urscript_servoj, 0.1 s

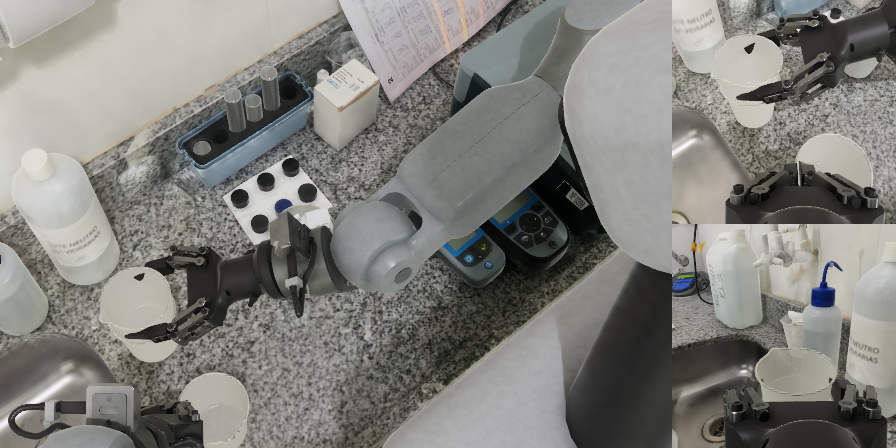R joints 12 56 -79 113 75 2 27, 450 185 107, 49 80 -34, 85 -53 0, 73. L joints 81 38 -18 -138 -101 10 -5, 318 201 92, 37 -38 -85, -63 -77 8, 5. Camera -8 238 1016, 38 -30 -87, -62 -79 0
servoj([0.2070, 0.9753, -1.3730, 1.9754, 1.3053, 0.0263, 0.4773]) # right
rq_move(48) # right
servoj([1.4100, 0.6664, -0.3072, -2.4052, -1.7649, 0.1664, -0.0863]) # left
rq_move(241) # left

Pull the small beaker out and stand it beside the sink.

rq_move(84) # right
servoj([1.4514, 0.6531, -0.3227, -2.3977, -1.7483, 0.1559, -0.1036]) # left
rq_move(255) # left
